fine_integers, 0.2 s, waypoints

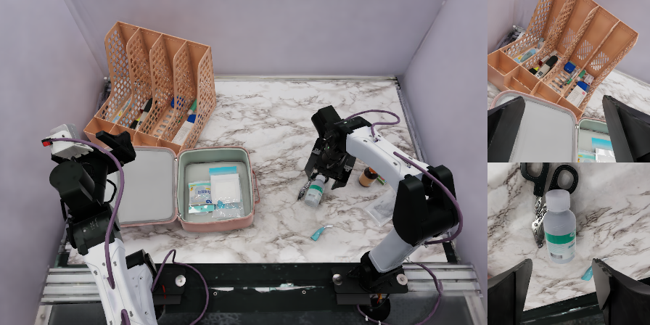R 275 -194 97, 15 -10 -98, -44 -90 2, 66. L 267 361 310, 99 12 -6, 13 -91 40, 89. Camera -172 50 968, 50 -1 -87, -1 -100 1
27501,-19388,9702,29922,-6927,2568,6617,26720,36140,31044,20738,5646,20071,8860

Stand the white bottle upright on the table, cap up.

26976,-18657,9992,30431,-7083,1265,6604,26727,36149,31020,20739,5651,20068,8860
